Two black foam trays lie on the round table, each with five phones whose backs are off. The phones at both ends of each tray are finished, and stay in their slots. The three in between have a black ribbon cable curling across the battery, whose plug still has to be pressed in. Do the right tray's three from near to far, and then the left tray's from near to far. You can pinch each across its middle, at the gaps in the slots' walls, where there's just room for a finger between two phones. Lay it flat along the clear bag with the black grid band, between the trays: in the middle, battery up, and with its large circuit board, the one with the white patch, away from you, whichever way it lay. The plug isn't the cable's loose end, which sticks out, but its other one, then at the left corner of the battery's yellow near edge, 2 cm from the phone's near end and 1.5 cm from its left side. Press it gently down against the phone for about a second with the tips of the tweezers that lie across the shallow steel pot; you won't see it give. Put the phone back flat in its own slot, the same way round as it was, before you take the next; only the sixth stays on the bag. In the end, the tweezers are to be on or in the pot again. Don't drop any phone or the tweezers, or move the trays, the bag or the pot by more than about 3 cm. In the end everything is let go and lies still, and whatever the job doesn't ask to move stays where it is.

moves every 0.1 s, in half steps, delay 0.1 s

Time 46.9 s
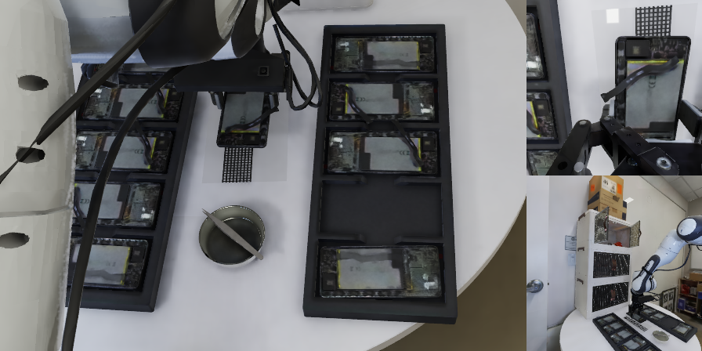C557 R467707413502600501401502512071e461565328

R555472426498556500490
R558480428500560500490
R557480434504560499490
R556478436504560499490
R554476437504560499490
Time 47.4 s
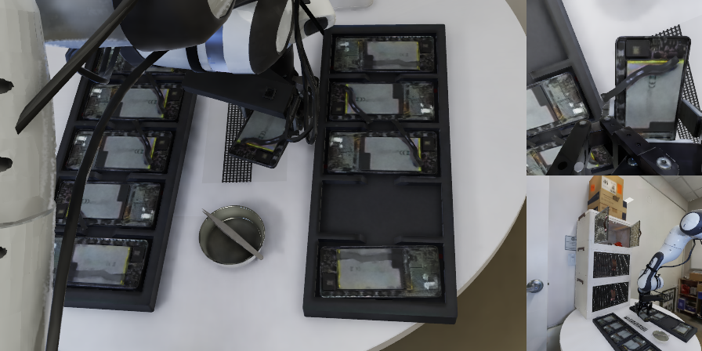C557 R478706403502600498410503544071e462559324

R554474439504562499490
R554474439504562499490
R554476439504562499490
R554476439504560499490
R554476439504560499490
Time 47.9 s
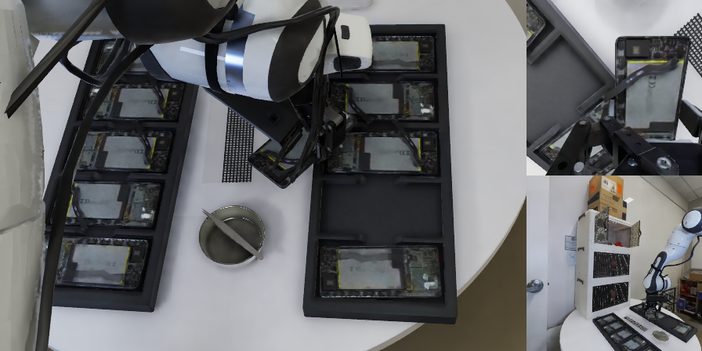C557 R488706393502600497432503573071e463555322

R552476439506560499490
R552478439506560499490
R552478439504562499490
R552478439504562499490
R552478441504562499490
